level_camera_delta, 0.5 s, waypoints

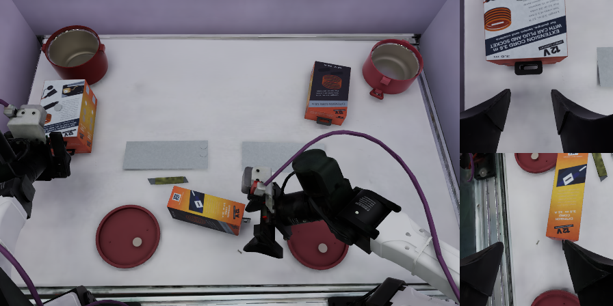R 50 710 164, -86 51 -5, 8 24 97, 82. L -388 755 335, -2 62 78, 100 2 1, 58. Camera 854, 2 91 42, 100 -2 0

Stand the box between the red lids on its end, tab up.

R472511539526518501500 L500500500500500500499
